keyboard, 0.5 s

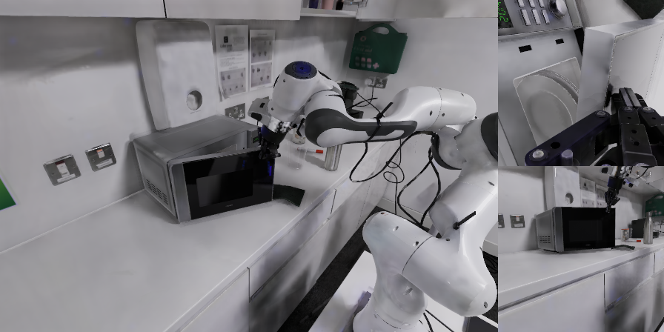R 46 386 729, -22 87 44, 38 49 -78, 0. Camera 626, 0 51 86, 100 0 0

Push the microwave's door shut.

> a7 w70
